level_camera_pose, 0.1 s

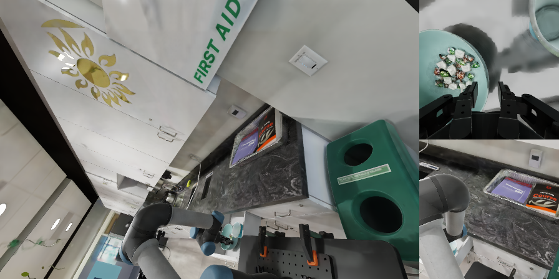R -935 664 697, -13 98 16, 63 21 -75, 30. Camera 767, -40 22 89, 48 88 0
R266666424487598516563521425030

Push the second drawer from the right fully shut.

R267662424487598516563521425030
